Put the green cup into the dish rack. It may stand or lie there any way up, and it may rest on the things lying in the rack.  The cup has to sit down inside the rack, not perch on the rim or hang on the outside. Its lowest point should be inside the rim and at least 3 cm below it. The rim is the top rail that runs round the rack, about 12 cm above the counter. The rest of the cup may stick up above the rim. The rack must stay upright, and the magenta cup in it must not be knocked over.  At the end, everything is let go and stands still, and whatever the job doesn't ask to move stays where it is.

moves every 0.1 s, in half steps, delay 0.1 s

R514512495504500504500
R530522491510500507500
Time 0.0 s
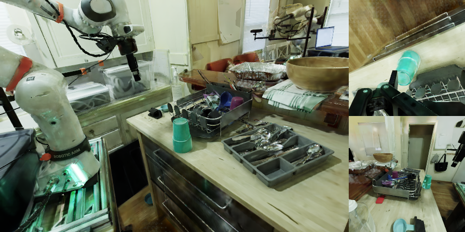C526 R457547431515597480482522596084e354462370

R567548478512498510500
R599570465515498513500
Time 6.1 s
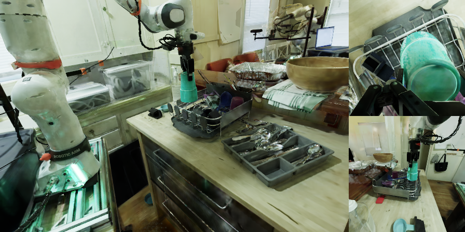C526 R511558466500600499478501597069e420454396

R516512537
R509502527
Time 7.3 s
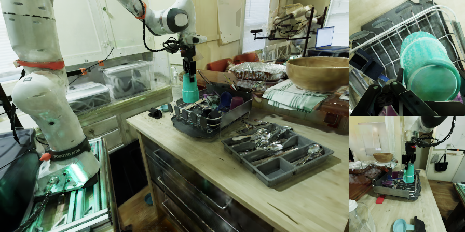C526 R513561472500600500479500598069e425457399

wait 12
R500514497
R502528496
R500556494
R502580493
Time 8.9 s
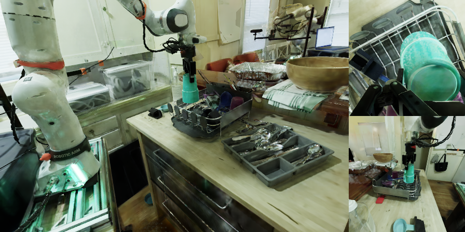C526 R513562472500600500479500598069e426457399

R497592491
R495592488
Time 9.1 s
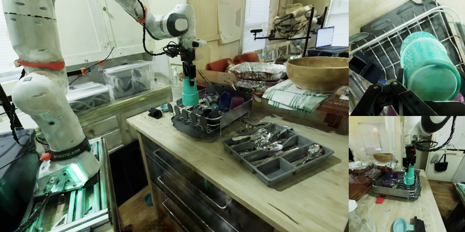C526 R512567471500600500479500598069e427457399

R492578488
R492566488
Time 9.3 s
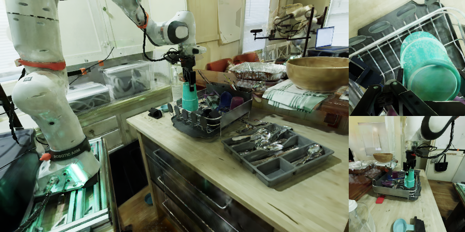C526 R512574470499600499478500598068e429458400

R493548490
R495538491
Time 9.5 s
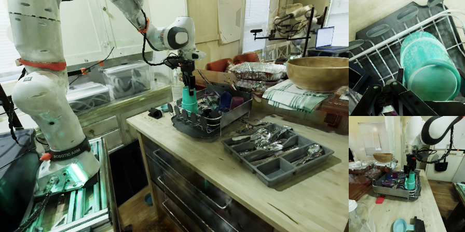C526 R511578470499600500478500598068e430459400

R497524494501502499516
R502516496501502499516
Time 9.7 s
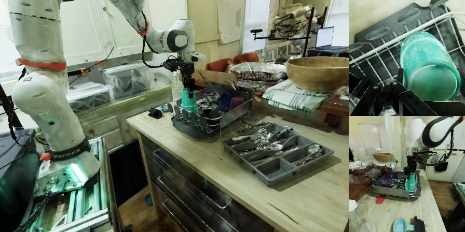C526 R510581469499600500478500598068e430459400

R503510497501502499516
R504510499500502497511
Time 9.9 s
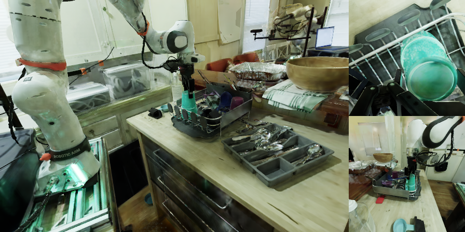C526 R510581469499600500478500598078e430459400

R504510499
R504510499
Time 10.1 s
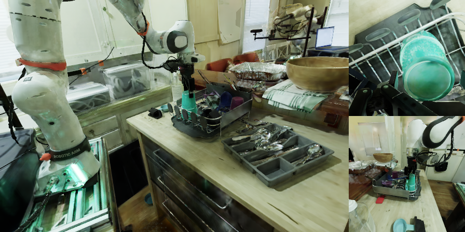C526 R510581469499600499478500598085e430459400

R501510499
R501508499
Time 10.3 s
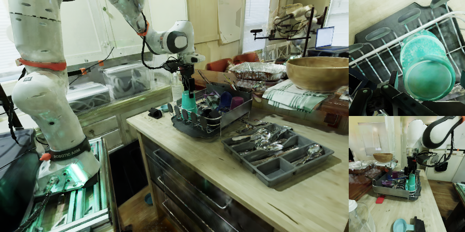C526 R510581469500600500479500598085e430459400

R500504500
hold
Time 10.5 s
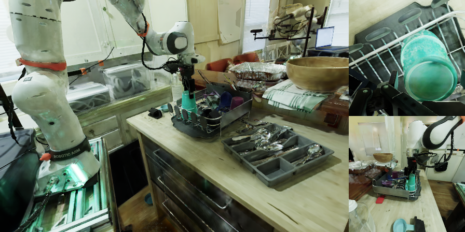C526 R510582468500600500479500598085e430459400

hold
hold
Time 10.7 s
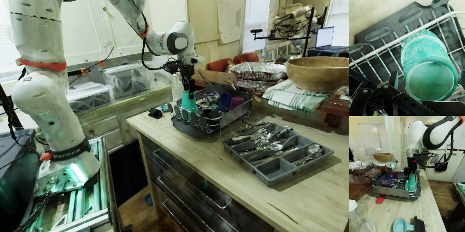C526 R510582468500600500479500598084e430459401

R499486501
R499472501
R500438500
R500406500
R496376498
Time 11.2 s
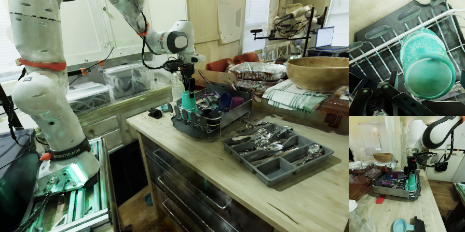C526 R511580469501600500479500598084e430459400

R490362498
R483378499
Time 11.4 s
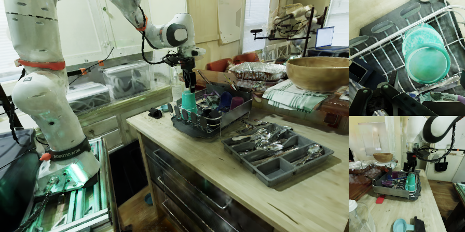C526 R513572469503600499480502598084e427457399

R480402502503498509500
R479442503503498509500
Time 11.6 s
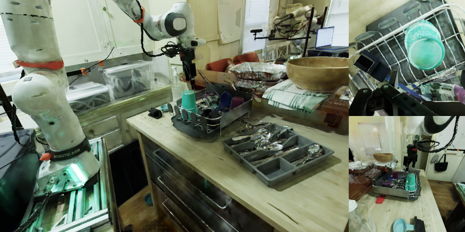C526 R513563468504600498481502598084e423456398

R480470505504496510500
R480486505504496510500
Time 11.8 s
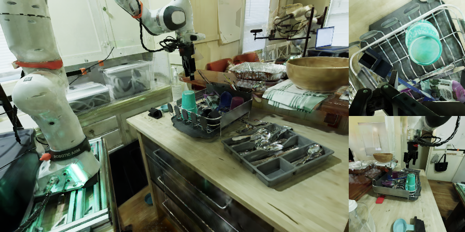C526 R513559468504600498481502598084e422455397

R481490506504496510500
R481490506503496509500
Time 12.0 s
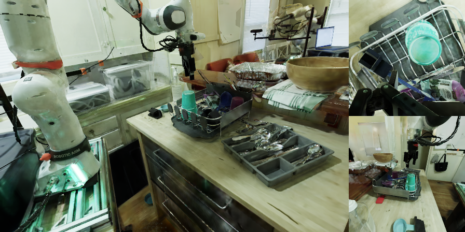C526 R513558468504600498482502598084e421455397

R483490505503496509500
R486490505503496506500
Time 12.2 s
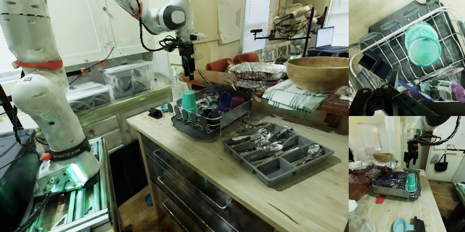C526 R512559468502600499481502598084e421455397

R493490504501496504500
R496492501
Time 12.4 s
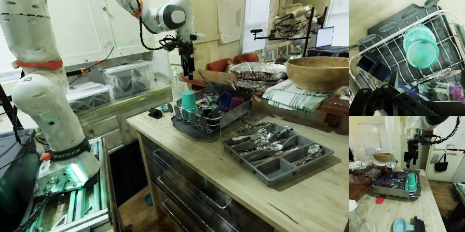C526 R511558469501600499480501598084e421455397

R499494499
hold
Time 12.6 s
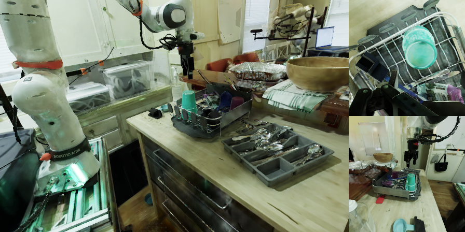C526 R510557469500600499479501598084e421455397

hold
hold
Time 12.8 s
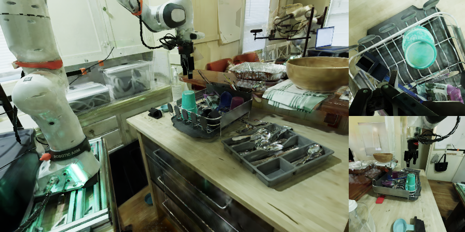C526 R510557469500600499479501598084e421455397

hold
hold
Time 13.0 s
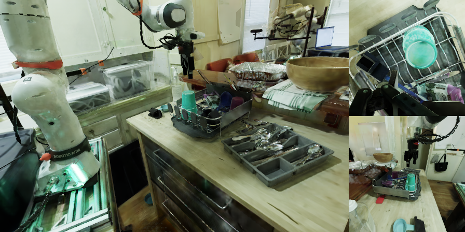C526 R511557469500600499479501598084e421455397

hold
hold
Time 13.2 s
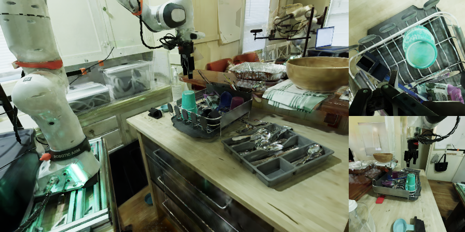C526 R511557469500600499479501598084e421455397

hold
hold
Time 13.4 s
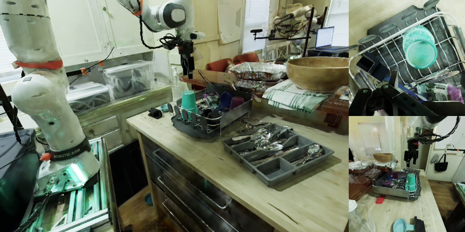C526 R511557469500600499479501598084e421455397

hold
hold
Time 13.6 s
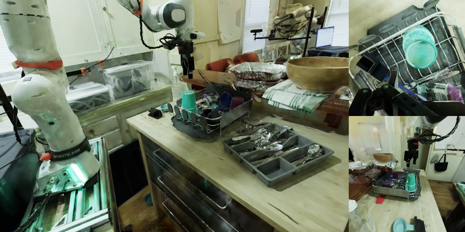C526 R511557469500600499479501598084e421455397

hold
hold
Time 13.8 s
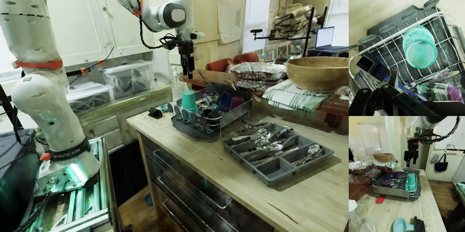C526 R511557469500600499479501598084e421455397

hold
hold
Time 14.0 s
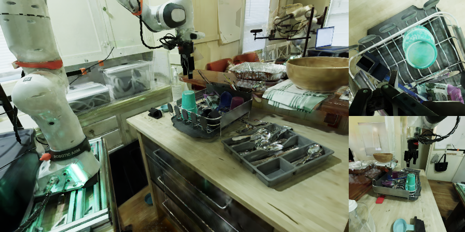C526 R511557469500600499479501598084e421455397

hold
hold
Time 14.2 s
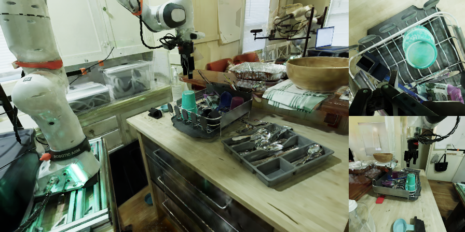C526 R511557469500600499479501598084e421455397

done
